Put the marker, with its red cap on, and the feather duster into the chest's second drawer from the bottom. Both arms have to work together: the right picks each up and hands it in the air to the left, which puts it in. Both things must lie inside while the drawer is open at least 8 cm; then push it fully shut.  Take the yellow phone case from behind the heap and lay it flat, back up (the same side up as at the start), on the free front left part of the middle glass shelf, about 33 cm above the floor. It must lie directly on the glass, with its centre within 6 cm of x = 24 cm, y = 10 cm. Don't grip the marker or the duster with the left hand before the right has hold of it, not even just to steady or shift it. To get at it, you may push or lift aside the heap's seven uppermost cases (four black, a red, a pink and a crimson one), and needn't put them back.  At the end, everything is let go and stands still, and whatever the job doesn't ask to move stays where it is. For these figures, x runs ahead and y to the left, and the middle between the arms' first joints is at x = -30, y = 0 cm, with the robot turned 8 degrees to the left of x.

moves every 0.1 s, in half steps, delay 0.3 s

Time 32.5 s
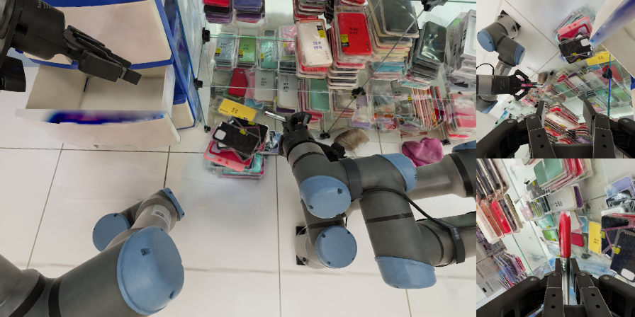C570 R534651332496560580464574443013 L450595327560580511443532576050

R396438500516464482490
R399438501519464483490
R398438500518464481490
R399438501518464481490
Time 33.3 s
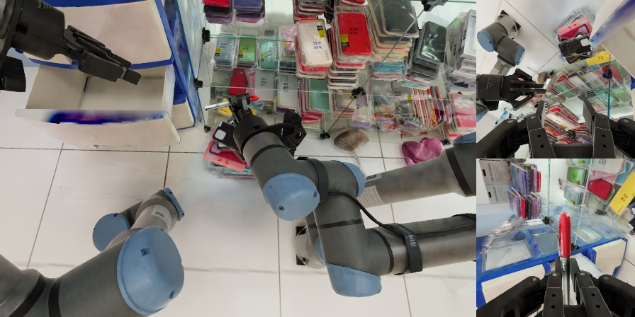C570 R493626332468545583509589455013 L450595327560580511443532576050

R401432502519464483490
R406428505515468485490
R411422505512474488490
R428416509506486493490
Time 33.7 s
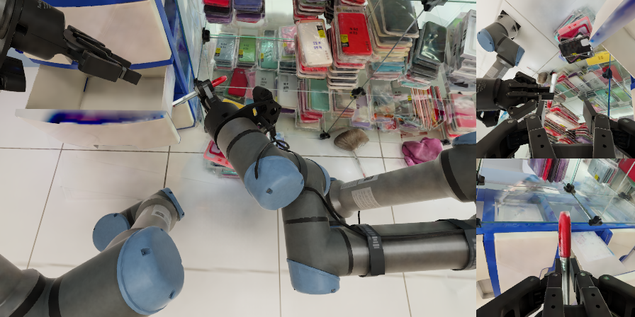C570 R475614332454540579528591470013 L450595327560580511443532576050

R442410511503496497490
R465428510
R479450507
R493480503
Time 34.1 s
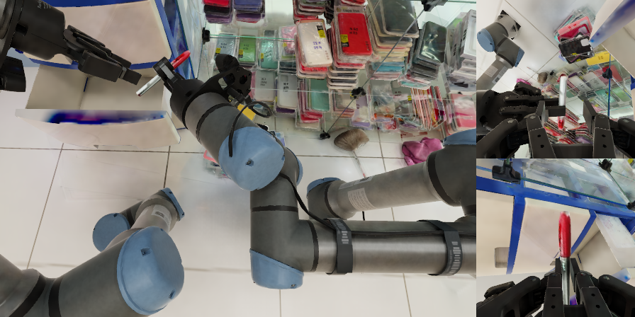C570 R460600334445538575537591481013 L450595327560580511443532576050

R497492503
hold
hold
hold
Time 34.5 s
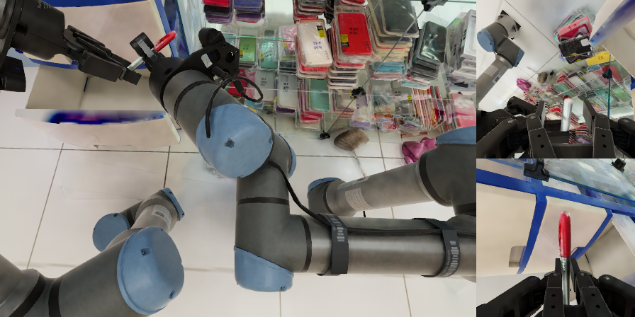C570 R456591335446539575538591481013 L450595327560580511443532576050

hold
L500500500500500500460
L500498500500500500460
L500498500500500500460
L500498500500500500469
L500500500500500500484
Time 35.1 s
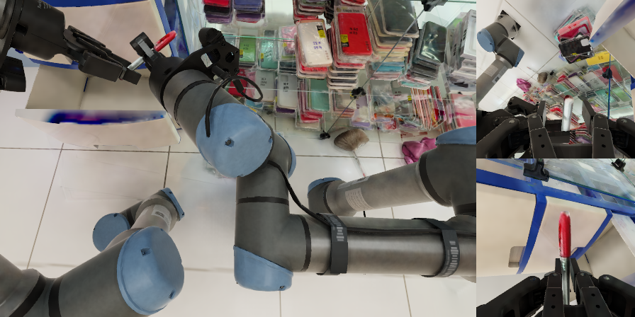C570 R456591335446539575538590481013 L450595327560580511443532576040

L502500499500500500488
L502500499500500500488
L502500499500500500488
R499500498500498500527
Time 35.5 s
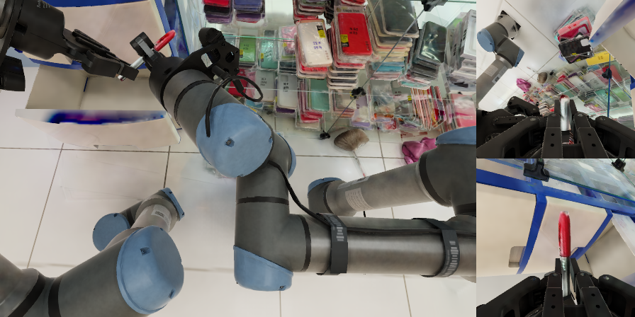C570 R456591335446539575538591481013 L450595327559580511443532576012

R499500498500498500527
R499498498500500500527
R503496501500500500517
R502498499
R500498500
